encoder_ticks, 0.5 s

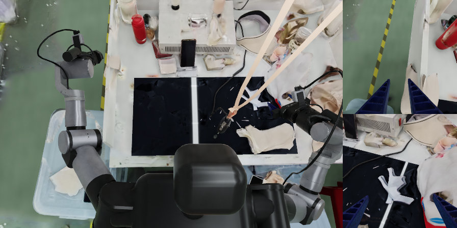R joints -5 -40 -34 -103 -71 76 -124, 431 -424 169, 74 30 -60, 36 -93 -2, 103. L joints -57 47 -6 -53 43 63 80, 646 409 190, 68 2 -73, 18 -98 13, 31. Camera 44 53 1224, 29 0 -96, -1 -100 0
1988,1593,1657,880,1246,2910,638,103,1397,2578,1982,1444,2542,2765,2960,31

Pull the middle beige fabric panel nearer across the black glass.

1988,1593,1657,880,1246,2910,638,64,1553,2625,1962,959,2460,3028,2700,32
